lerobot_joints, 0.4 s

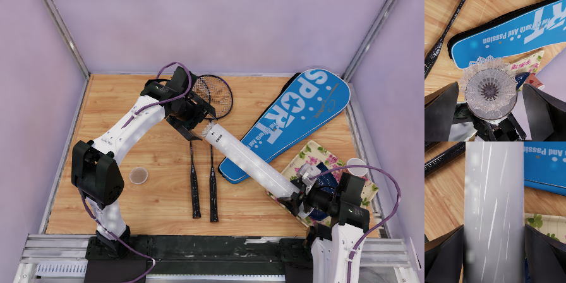R joints -20 28 24 -54 -62 -55, 154 -218 133, 55 74 -40, 80 -60 0, 64. L joints -30 103 97 -57 9 -76, 347 38 202, 30 -35 -88, 63 -63 47, 74. Camera -162 14 982, 50 0 -86, 1 -100 1
{"right_j1.pos": -20.2, "right_j2.pos": 27.7, "right_j3.pos": 23.6, "right_j4.pos": -54.4, "right_j5.pos": -62.4, "right_j6.pos": -54.9, "right_grip.pos": 73, "left_j1.pos": -30.3, "left_j2.pos": 103.4, "left_j3.pos": 97.0, "left_j4.pos": -57.0, "left_j5.pos": 9.1, "left_j6.pos": -76.2, "left_grip.pos": 85}

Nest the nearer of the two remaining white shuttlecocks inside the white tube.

{"right_j1.pos": -20.2, "right_j2.pos": 27.7, "right_j3.pos": 23.6, "right_j4.pos": -54.4, "right_j5.pos": -62.4, "right_j6.pos": -54.9, "right_grip.pos": 50, "left_j1.pos": -30.4, "left_j2.pos": 103.1, "left_j3.pos": 96.4, "left_j4.pos": -56.7, "left_j5.pos": 8.8, "left_j6.pos": -76.1, "left_grip.pos": 85}
